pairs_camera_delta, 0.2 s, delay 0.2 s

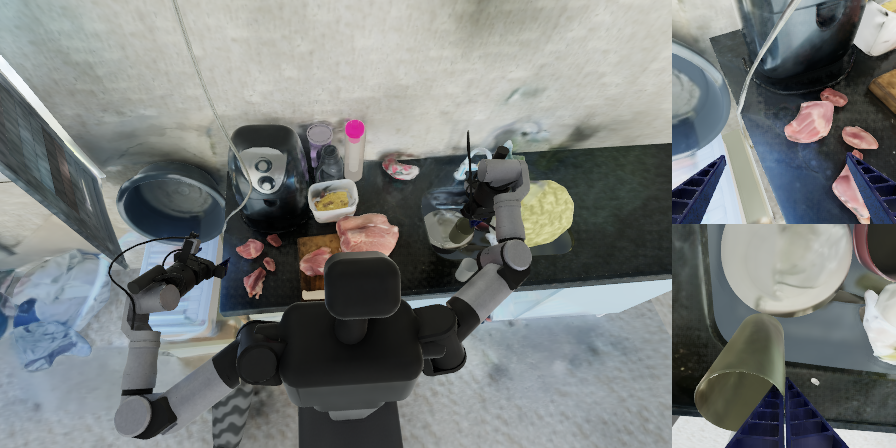R 480 5 1261, -3 50 87, 98 -17 13, 3. L -396 98 1160, 27 -38 88, 94 29 -16, 103. Camera 1222, -1 -51 -86

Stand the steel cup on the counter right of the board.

R: position x=-106 y=+33 z=-23 rotation rx=+0.0 ry=-0.8 rz=-1.2 grip=-3 | L: position x=+56 y=+98 z=+36 rotation rx=+3.5 ry=+2.5 rz=+0.2
